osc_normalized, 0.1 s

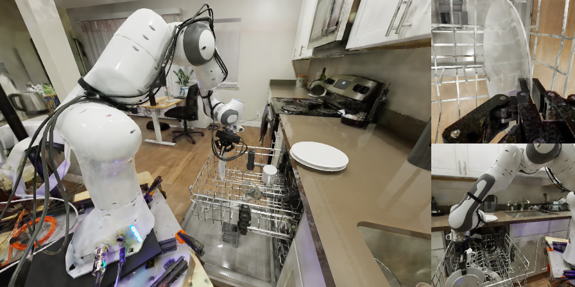R 557 253 -141, -18 18 -97, -63 73 25, 7. Camera 26 -415 358, 52 72 -45, 81 -59 0

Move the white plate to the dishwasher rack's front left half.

[-0.001, -0.001, 0.004, 0.000, 0.000, 0.000, 1.00]
